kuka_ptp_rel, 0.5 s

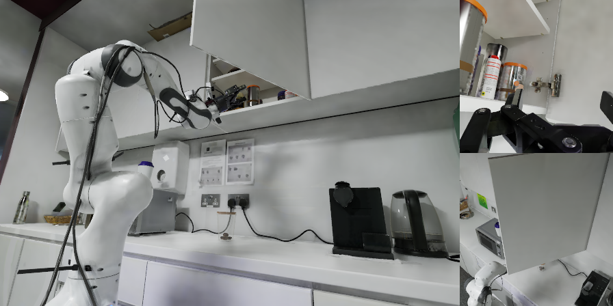R joints 8 -28 -5 -117 -123 114 -85, 504 -156 692, 45 -75 49, -88 -45 11, 88. Camera -357 -575 130, 83 48 26, 49 -87 3

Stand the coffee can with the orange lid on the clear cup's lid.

PTP_REL {A1 7.45, A2 -1.04, A3 -1.72, A4 9.03, A5 21.78, A6 11.49, A7 -14.90}
